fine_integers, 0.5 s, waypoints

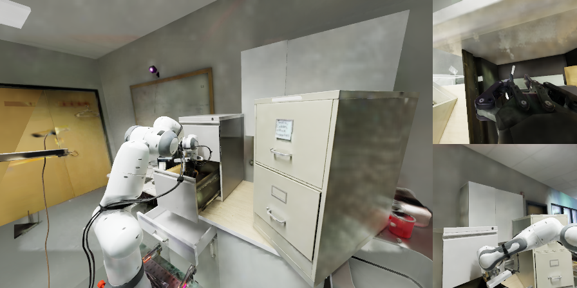R 508 150 233, -40 -14 -91, 13 97 -21, 34. Camera -176 -552 734, 81 54 -23, 54 -84 -5
50809,14985,23286,-2433,-27208,2458,3410

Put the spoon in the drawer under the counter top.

48978,13739,16072,-1879,-26920,2540,3436
